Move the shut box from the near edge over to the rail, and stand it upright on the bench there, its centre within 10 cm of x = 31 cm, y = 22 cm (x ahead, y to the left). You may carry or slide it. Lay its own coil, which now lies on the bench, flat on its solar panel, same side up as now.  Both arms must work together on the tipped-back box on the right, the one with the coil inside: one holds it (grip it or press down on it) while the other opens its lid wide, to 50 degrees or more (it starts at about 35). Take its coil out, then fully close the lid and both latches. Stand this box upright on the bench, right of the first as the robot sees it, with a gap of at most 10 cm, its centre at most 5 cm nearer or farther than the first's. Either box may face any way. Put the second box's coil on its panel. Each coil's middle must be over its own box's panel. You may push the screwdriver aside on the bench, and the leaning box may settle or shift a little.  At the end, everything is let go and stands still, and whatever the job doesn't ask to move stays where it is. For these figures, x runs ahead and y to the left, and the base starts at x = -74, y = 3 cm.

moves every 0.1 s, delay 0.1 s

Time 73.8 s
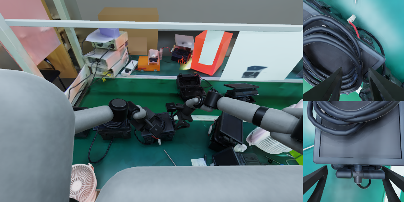C546 R528650353452587490484503599084e596566289 L494642343518597516430524433039e423560278

R504489506 L490476496
R506486505 L487473493
R512477506 L487470487
R515471506 L486469482
R519466501 L484468475
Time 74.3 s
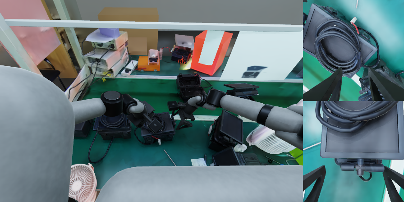C546 R531645353452587489483503599087e598563288 L493628339519597517430526434039e418551274

R522465496 L483468470
R525465487 L484475472
R527465481 L485479478e494461482
R524468480 L489487486e498469489
R523472483 L493489496
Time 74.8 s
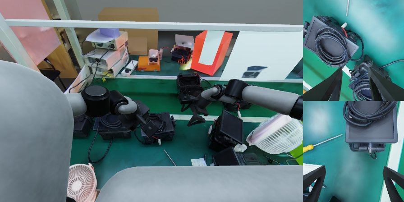C546 R540629346451586489483503598087e608550282 L488616326518597515429523433039e413535266

R516479490 L496493502
R510485495 L498498499
R504491500
R499494501 Le502492500
R499496503 L498499500e502492500
